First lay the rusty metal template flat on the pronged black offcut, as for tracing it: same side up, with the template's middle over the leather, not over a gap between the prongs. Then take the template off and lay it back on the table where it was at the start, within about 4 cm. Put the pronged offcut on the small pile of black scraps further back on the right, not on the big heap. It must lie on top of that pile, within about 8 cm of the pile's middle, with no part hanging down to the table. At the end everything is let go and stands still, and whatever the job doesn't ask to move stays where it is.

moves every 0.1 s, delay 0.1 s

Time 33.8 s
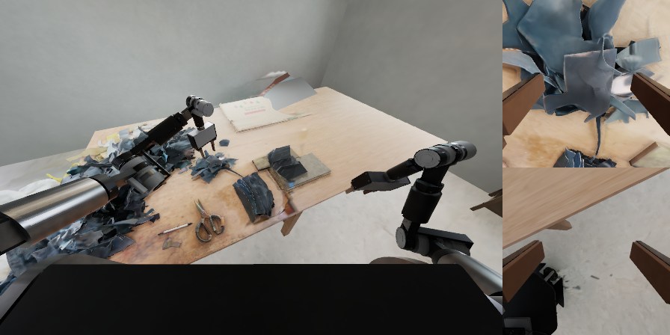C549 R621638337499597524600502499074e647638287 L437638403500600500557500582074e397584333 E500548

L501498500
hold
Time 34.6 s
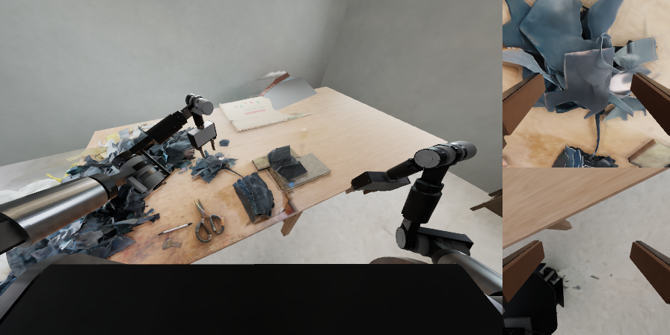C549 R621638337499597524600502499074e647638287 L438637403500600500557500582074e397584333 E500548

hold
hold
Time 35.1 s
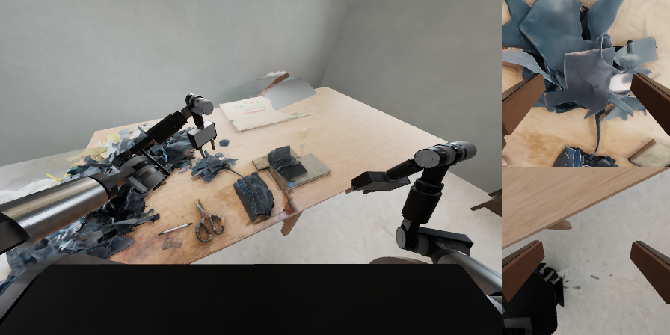C549 R621638337499597524600502499074e647638287 L438637403500600500557500582074e397584333 E500548

done
